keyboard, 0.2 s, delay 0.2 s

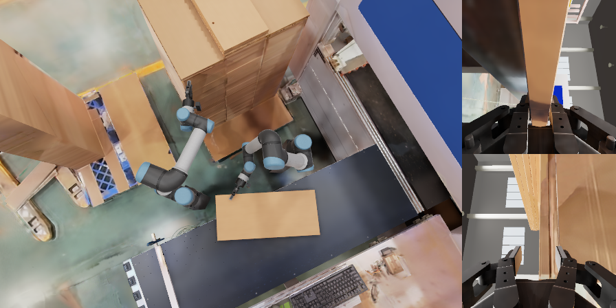R -266 1522 768, 3 0 100, 0 100 0, 44. L 3 1928 69, -52 0 -85, 0 -100 0, 17. Camera 1941, 0 98 20, 100 0 0

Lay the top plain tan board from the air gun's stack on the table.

R> d1 r1 w3 k2 x44 L> a1 w4 z28
